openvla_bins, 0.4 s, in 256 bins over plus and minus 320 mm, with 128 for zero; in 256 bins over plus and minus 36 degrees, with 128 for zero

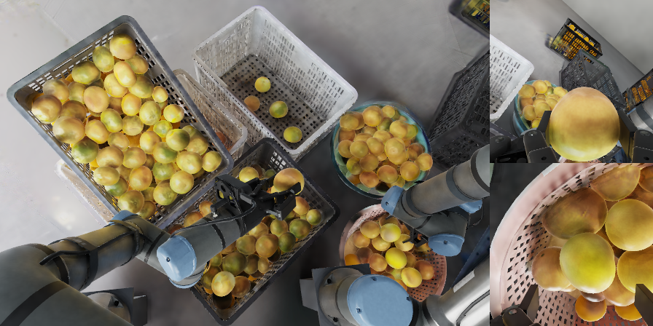R 520 230 1188, -25 44 86, 51 82 -27, 87. L 96 45 785, 74 -44 51, 65 29 -70, 59. Camera 1332, 6 -30 -95

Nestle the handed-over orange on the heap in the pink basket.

113 103 117 144 101 116 255 128 128 128 128 128 128 53
